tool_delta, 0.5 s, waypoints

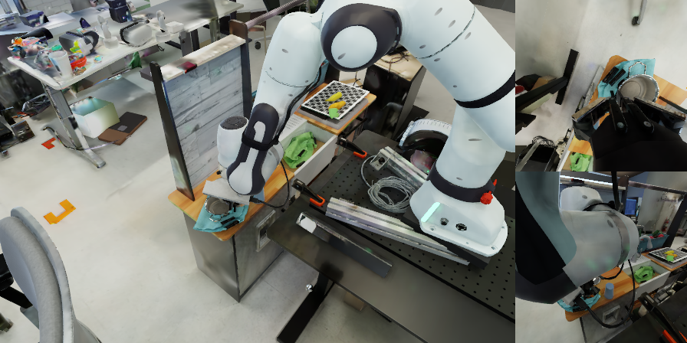R -83 839 681, -6 100 0, -97 -5 25, 8. Camera 898, 0 70 71, 100 0 0

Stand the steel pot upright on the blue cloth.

R496500524498498505492
